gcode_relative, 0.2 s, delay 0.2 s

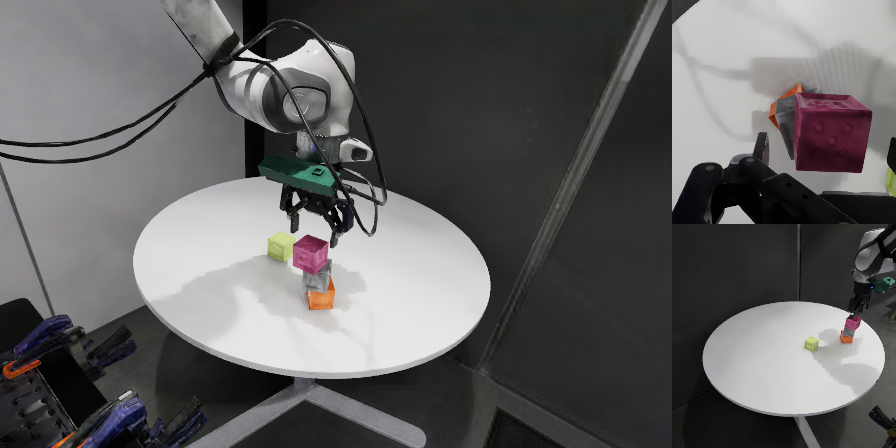R 572 -128 173, 0 -1 -100, -14 99 -1, 84. Camera 104 -481 522, 74 48 -47, 59 -80 11

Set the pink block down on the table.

G91 G1 X-0.4 Y-0.2 Z-10.1
